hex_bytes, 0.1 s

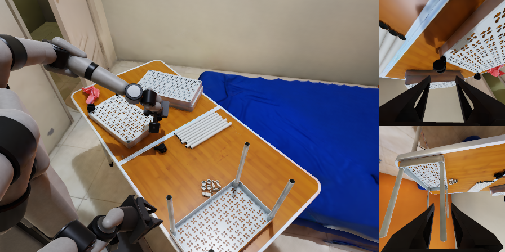R -93 662 276, 60 72 35, -50 -1 86, 36. L -147 751 788, -12 85 51, -99 -14 1, 53. Camera 860, 0 73 69, 100 0 0

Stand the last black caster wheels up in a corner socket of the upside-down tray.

80080080080080080098C8387FD7CE8578318D066D
